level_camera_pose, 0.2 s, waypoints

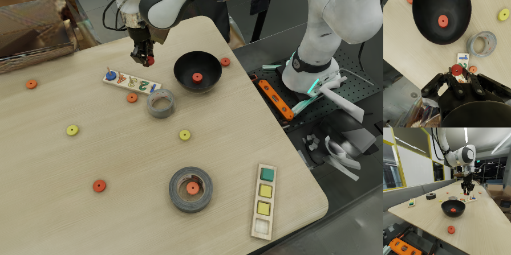R -150 685 612, 4 100 -1, -31 1 -95, 36. Camera 795, 0 89 46, 100 0 0
R462671403504600499469501405036

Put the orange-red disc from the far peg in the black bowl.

R474670403500600500469500405000
